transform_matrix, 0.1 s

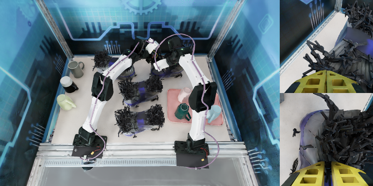R 474 -127 196, 42 27 -87, 73 47 50, 7. L 545 -66 208, 50 -71 -49, -82 -57 -1, 0. Camera -197 -9 963, 50 3 -86, 7 -100 0
right matrix: -0.542 0.729 0.419 0.474 0.841 0.472 0.266 -0.127 -0.004 0.496 -0.868 0.196; gripper: 0.007
left matrix: 0.275 -0.820 0.501 0.545 -0.407 -0.572 -0.712 -0.066 0.871 -0.008 -0.492 0.208; gripper: 0.000

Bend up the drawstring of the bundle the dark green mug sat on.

right matrix: -0.546 0.705 0.453 0.470 0.810 0.581 0.072 -0.125 -0.213 0.407 -0.888 0.203; gripper: 0.003
left matrix: 0.294 -0.818 0.494 0.542 -0.419 -0.575 -0.703 -0.065 0.859 0.000 -0.512 0.205
